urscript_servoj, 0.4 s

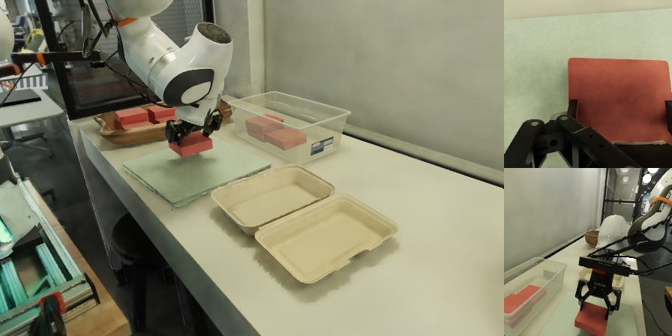R joints -81 50 63 -145 -34 159 104, 453 64 66, 7 55 -84, 99 -12 0, 78. Camera 25 -689 409, 58 68 -45, 75 -66 -5
servoj([-1.4112, 0.8763, 1.0938, -2.5294, -0.5866, 2.7666, 1.8191])
rq_move(29)

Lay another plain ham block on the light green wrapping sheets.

servoj([-1.3727, 0.9075, 1.0294, -2.4930, -0.6202, 2.7602, 1.7852])
rq_move(145)
